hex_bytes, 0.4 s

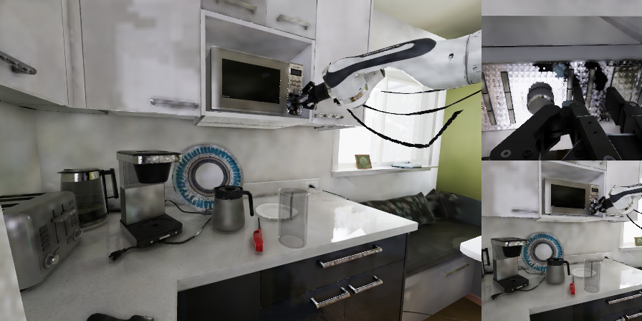R 293 -228 899, -55 13 83, 6 99 -12, 30. Camera 368, 0 9 100, 100 -1 0

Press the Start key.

80D843756807800809009
